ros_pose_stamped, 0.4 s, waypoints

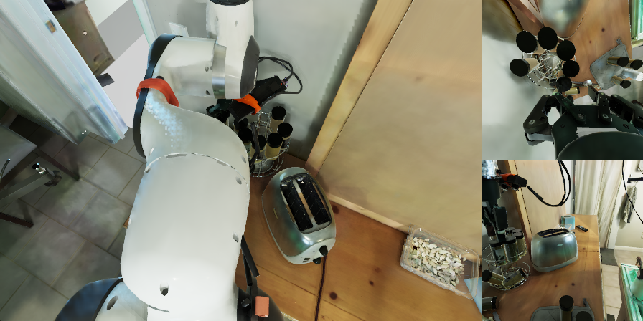R 573 259 266, 2 4 -100, -94 33 0, 66. Camera 197 7 853, 41 25 -88, 51 -86 0
pose: {position: {x: 0.5726, y: 0.2591, z: 0.2661}, orientation: {x: -0.577, y: 0.816, z: 0.011, w: 0.018}}
gripper: {position: 0.0658}

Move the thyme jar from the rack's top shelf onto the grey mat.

pose: {position: {x: 0.5892, y: 0.2479, z: 0.2668}, orientation: {x: -0.580, y: 0.814, z: 0.002, w: 0.002}}
